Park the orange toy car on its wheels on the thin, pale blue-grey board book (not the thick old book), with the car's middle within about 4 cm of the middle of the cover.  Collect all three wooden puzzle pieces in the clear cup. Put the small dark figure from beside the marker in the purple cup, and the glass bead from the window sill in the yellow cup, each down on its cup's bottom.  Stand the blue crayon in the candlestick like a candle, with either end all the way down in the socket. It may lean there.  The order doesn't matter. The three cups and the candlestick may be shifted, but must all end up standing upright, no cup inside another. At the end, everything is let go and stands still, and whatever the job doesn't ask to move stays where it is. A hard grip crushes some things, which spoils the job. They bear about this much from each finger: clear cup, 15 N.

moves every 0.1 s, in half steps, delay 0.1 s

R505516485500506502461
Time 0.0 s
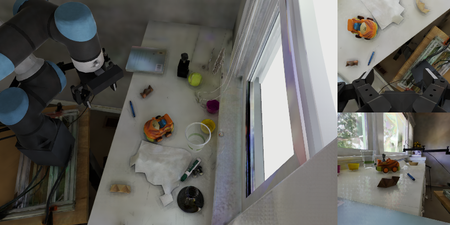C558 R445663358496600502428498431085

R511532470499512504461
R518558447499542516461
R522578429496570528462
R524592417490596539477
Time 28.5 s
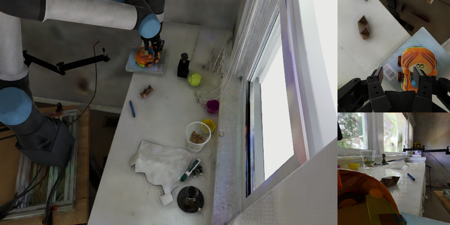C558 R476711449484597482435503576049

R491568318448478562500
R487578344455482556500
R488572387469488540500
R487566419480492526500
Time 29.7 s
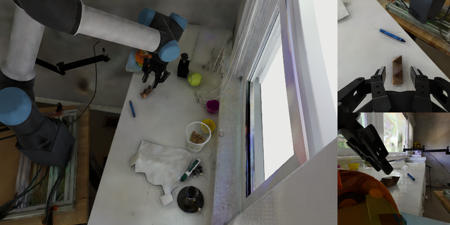C558 R474725419457576452426500567044

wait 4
R497520497
R493540492500498498500
R492550490
R490552490
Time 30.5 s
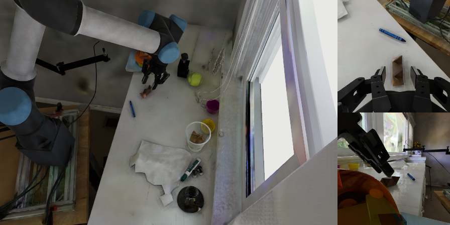C558 R473727418457576452426500567044

R493540492
R495526495
R497514495500498500460
R498508498500498500460
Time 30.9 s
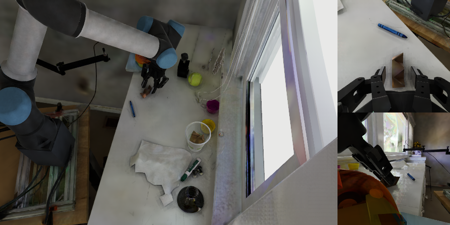C558 R472732417457577452425500566044

R498504498500500500460
R498502498500500500460
R498500500500500500472
R500498500500500500479
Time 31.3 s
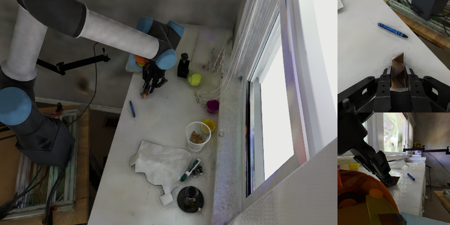C558 R472733417458577451425500566021

R500498500500500500479
R500498500500500500479
R501474496
R503450495
R526416465512500492490
R551386435522500482490
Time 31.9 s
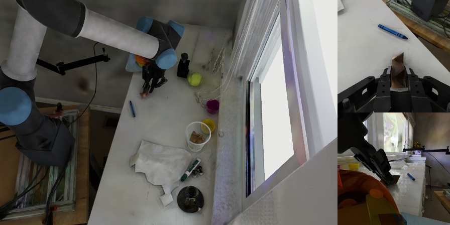C558 R472731416457576451425500566021

R579372402535498471490
R597368376545498461490
R611374358553498454490
R619378348558496451490
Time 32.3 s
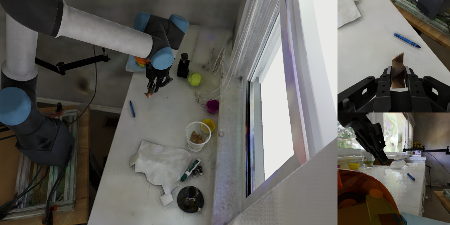C558 R480718406465586462425499566021

R625386339558496449490
R628392333559496447490
R631400330559496447490
R632406326559496447490
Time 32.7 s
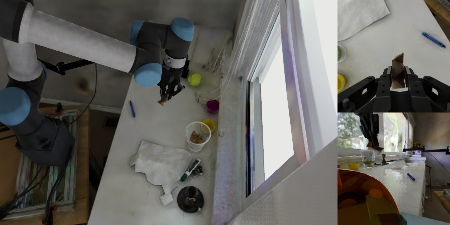C558 R495705387484597484424498565021

R632418328556496449490
R629426330554496450490
R618446345542498458490
R606464359532498466490
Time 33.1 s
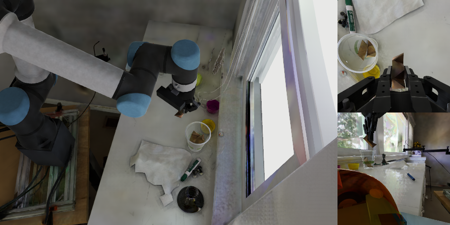C558 R510696367504600508422497563021

R581490393522498476490
R558510423514500485490
R537514453508500492490
R522512474503500495490
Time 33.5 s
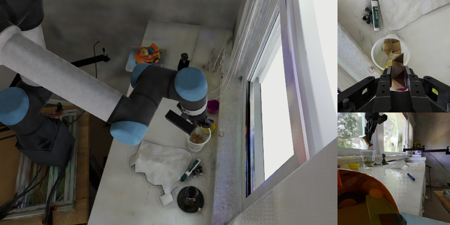C558 R520694353514597519422499562021

R513506486
R510500494
R507496497
R504496499
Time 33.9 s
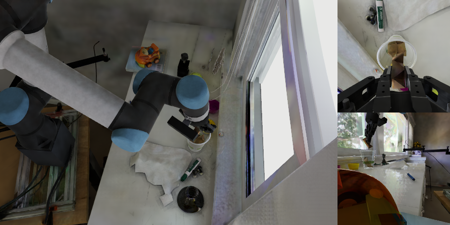C558 R522696351516597520422500562021

R504496499
R502496498
hold
hold
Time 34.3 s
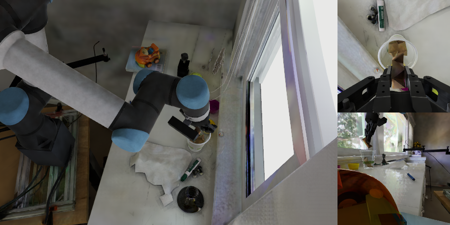C558 R523696351516597520422500562021

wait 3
R500526502
R500552502
R498564502
R498572502
R497556503500500502514
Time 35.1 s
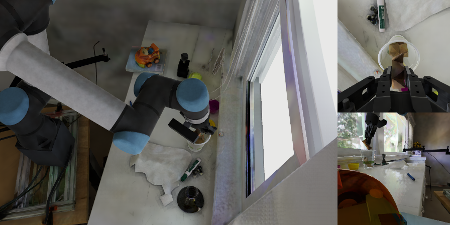C558 R523699350517597520422501562021

R497540503502500502508
R497524503502500502508
R497516503502500502508
R497510503
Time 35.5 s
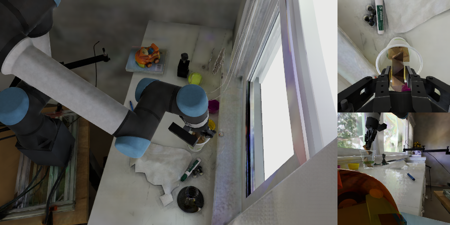C558 R523704351516597520422500562028

R497508503
R498506502
R498504502
hold
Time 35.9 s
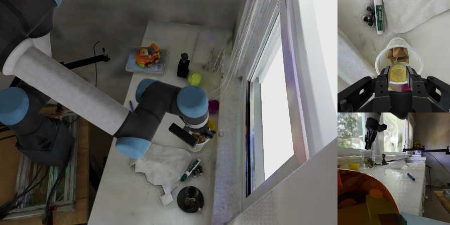C558 R523705351516597520422499562029

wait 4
R506476501498502500500
R512456503498504502500
R552438507492526510505
R592426512485548521505
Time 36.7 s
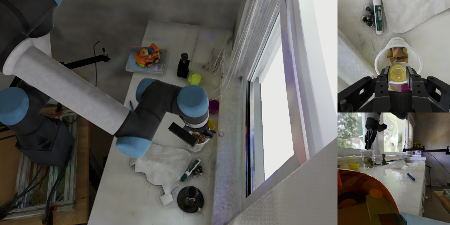C558 R523704351515597520422499563029

R622456514480566528505
R640492516477578532500
R619534516475576529500
R594566512476570525500
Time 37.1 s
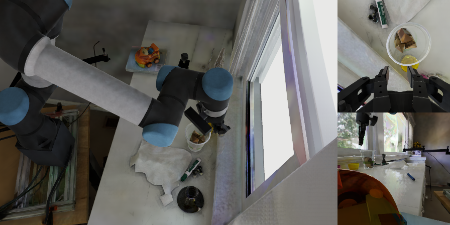C558 R536699352508599511440496580034

R561572509482550519500
R538570506487534512500
R520550502492520507500
R512530501495510503500
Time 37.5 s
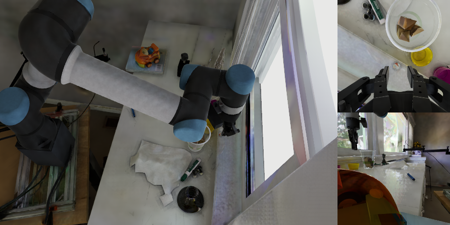C558 R544707354501600502460499592034

R506516499
R506506499
R504502499
R504498499
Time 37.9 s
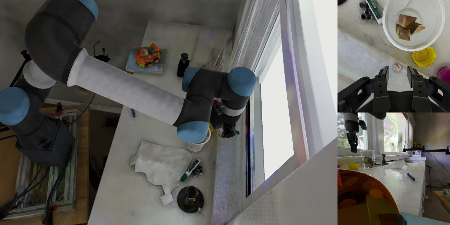C558 R545710354499600500463499593034

R504498499
R502498500
R502498500
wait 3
R502512500
R503526503
R503532503
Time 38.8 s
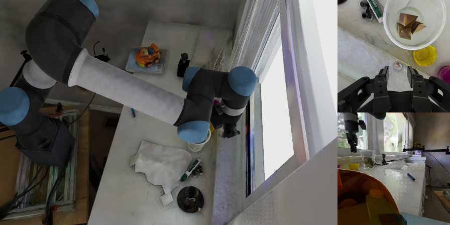C558 R546710354500600500463500593034

R502536502
R500532502
R498528502
R498520502
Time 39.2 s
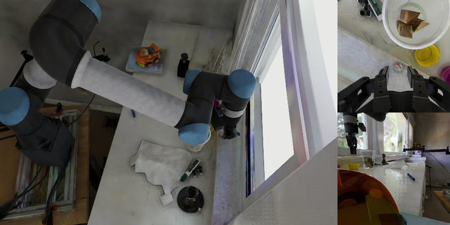C558 R546713354500600500463500593034

R498514502
R496510501
R496508501
R496506501
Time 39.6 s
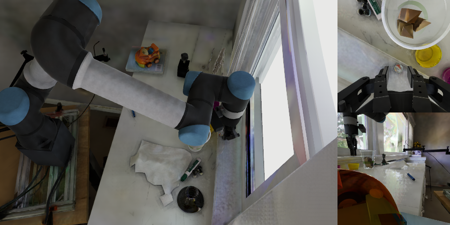C558 R546715354500600500463500593034

R496506501
R498504502
hold
hold
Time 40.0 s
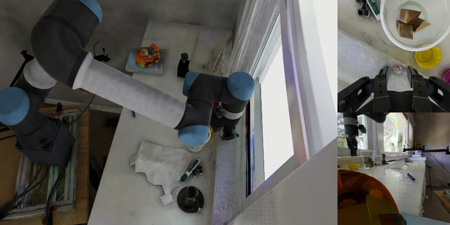C558 R546716354500600500463500593034

hold
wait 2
R500498500500500500467
R502498500500500500467
R500498498500500500467
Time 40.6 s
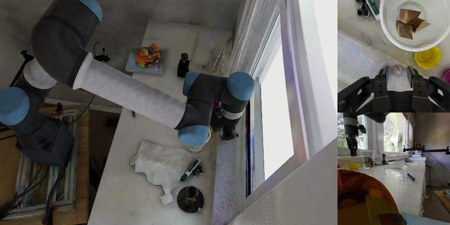C558 R546716354500600500463500593033

R500498498500500500468
R500498498500500500483
R500498498500500500485
R500498498500500500485
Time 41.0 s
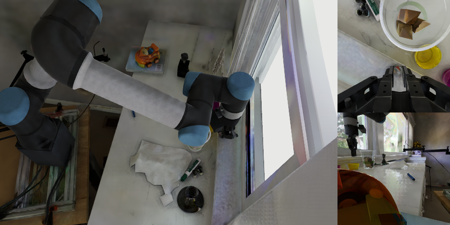C558 R546716354500600500463500593015

R500498498500500498485
R496480507500502502490
R490460516499504504490
R473454549497514516490
R456450580493522523490
R447482593489528530490
R442514596488530534490
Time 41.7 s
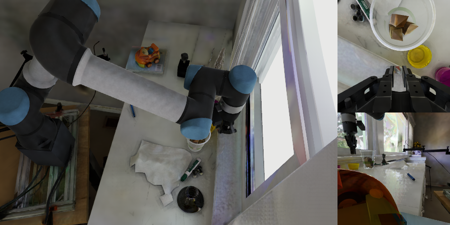C558 R543712359494600499468499595015

R451536573490524527490
R465550550491518521490
R477542530495512513490
R486530515496506507490
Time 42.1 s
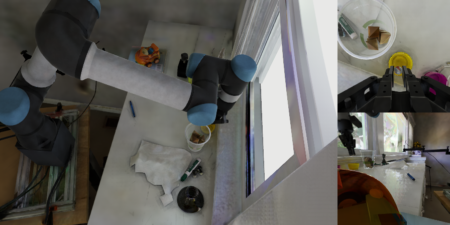C558 R537715368482598497478499598015

R492518508
R495510505
R497508503
R498506502
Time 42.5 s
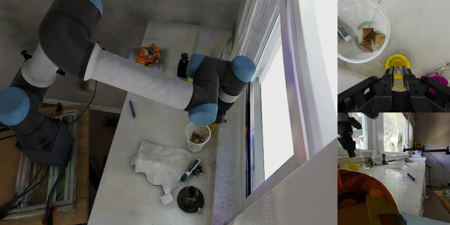C558 R536717369480598496480500598015

R498506502
R498504502
hold
hold
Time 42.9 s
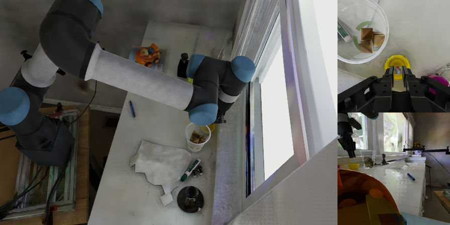C558 R536718369480598496480500598015

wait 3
R500516498
R498536498
R497544497
R497548497
R497536497500500500514
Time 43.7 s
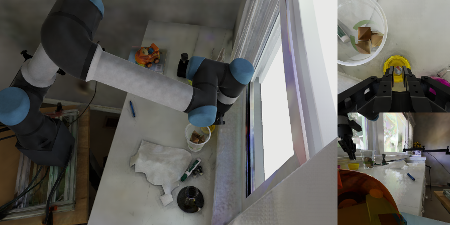C558 R536721370479598496480500598015

R498524498500500500509
R498514498500500500509
R500508498500500500509
R500504498
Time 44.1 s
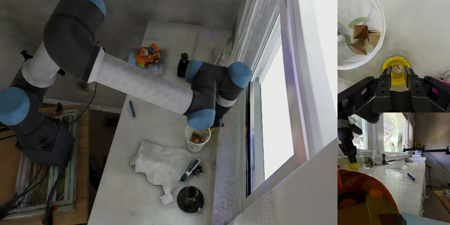C558 R535724370479598496480500598023

hold
hold
hold
hold
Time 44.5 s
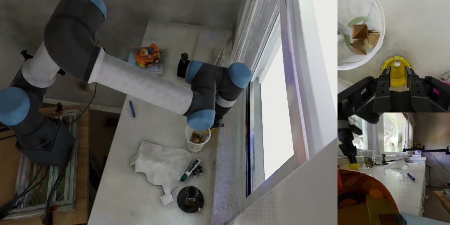C558 R535725370479598496480500598024

hold
R495478505
R491458512
R479452532492526488495
R470450553483554476495
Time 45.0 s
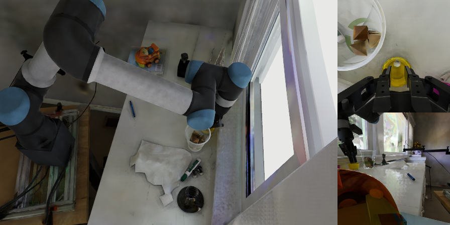C558 R535724370479598496480500598024

R471460567476584462495
R477468577472608451490
R493478580476624442500
R507484581479632436500
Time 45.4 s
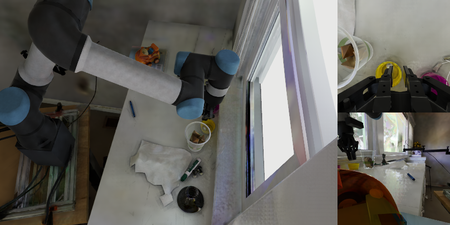C558 R532720376490599491511510599019

R524492577485626435500
R538498572491620437506
R543508558494588452506
R543514546497558467506
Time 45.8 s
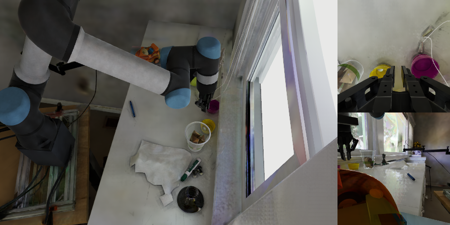C558 R534720385509598483561508579014

R532514533500532480506
R520512521500516490500
R513506515501508494500
R508500510
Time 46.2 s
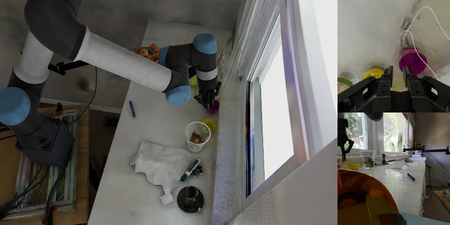C558 R538721389516597480576501565020

R505498507
R505496507
R503496505
R503498505
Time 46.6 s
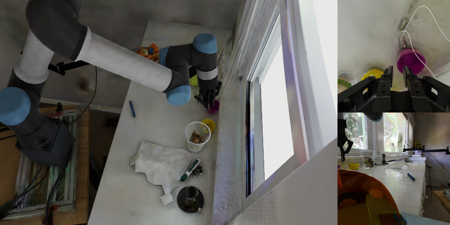C558 R538722389517597480577500564020

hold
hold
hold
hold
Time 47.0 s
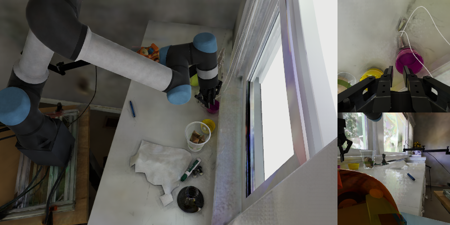C558 R539721390517597480576500564020

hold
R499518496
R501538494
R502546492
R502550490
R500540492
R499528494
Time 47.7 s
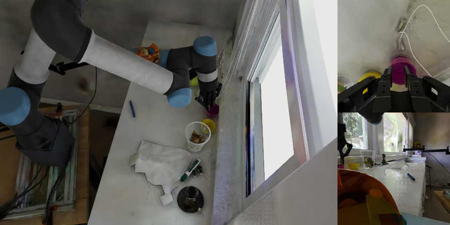C558 R540725390517597481576499565020

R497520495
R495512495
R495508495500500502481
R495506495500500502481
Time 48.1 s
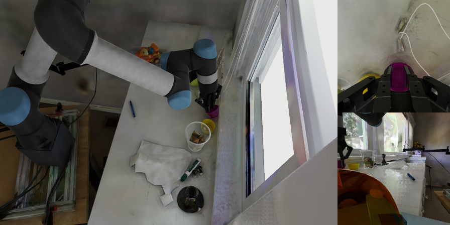C558 R540728390517597481576499565019

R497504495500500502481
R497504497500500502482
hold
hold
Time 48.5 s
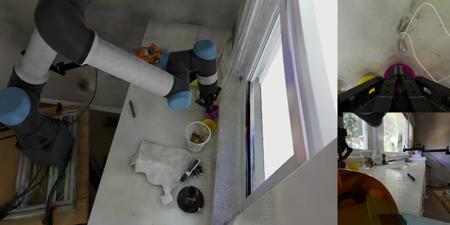C558 R539728389517597481576500565001

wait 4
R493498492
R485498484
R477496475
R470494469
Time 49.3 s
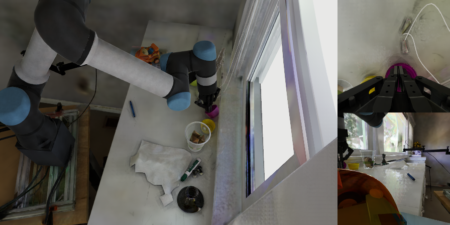C558 R538729388516597480576501565001

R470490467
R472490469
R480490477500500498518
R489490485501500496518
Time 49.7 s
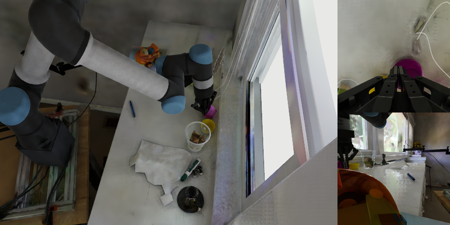C558 R534729384515597480576501565001

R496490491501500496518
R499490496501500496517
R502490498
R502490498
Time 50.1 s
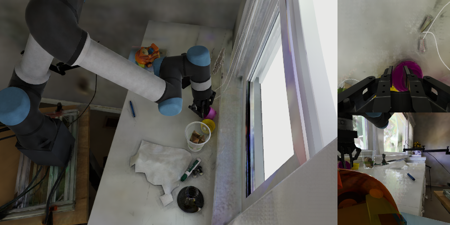C558 R533729383516597480576501565019

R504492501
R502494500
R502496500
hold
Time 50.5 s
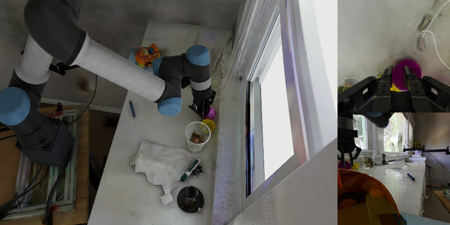C558 R533728383517597481576500565019

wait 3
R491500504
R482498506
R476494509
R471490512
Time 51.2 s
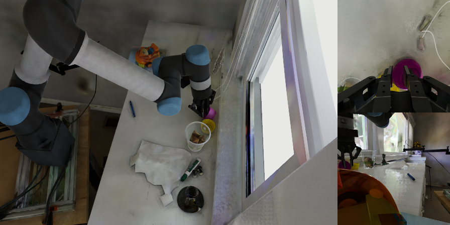C558 R532728383517597481576500565019

R468482517508508493500
R467474521515516487500
R473470523533536468500
R479466522549554451500
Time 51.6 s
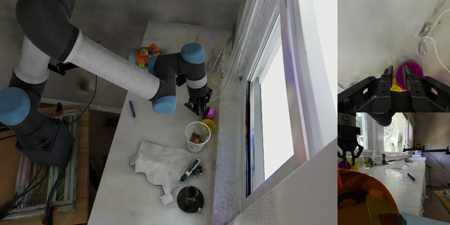C558 R529726385519597483578496562019

R488466518558570433500
R495466515561580419500
R500466510553586409507
R502464509546588402507
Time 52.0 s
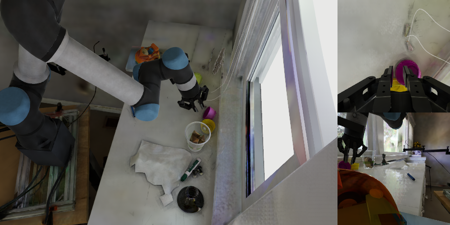C558 R528723387540592495586465536019

R501464504534588401511
R502466502525586403511
R500472502517572420500
R498476502510558437500
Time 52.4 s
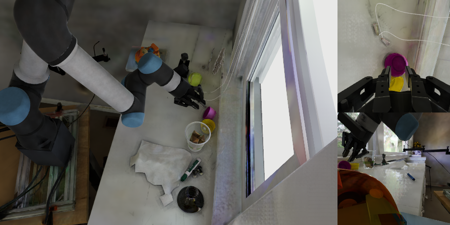C558 R529718387570570487570429499028

R496484501507538459500
R495494503503522476500
R497498503501512488500
R499502504501506494500
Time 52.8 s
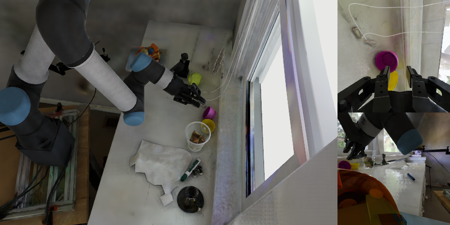C558 R529715387580554474552416484031

R499504504
R499506504
R499506504
R500504502
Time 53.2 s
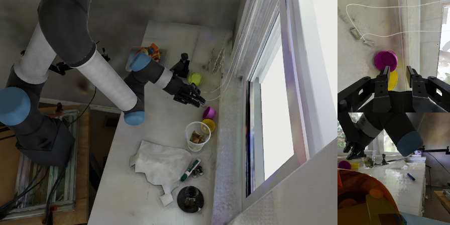C558 R528715387580553473550415483031

hold
hold
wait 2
R516510493498500500494
R529520488498502498494
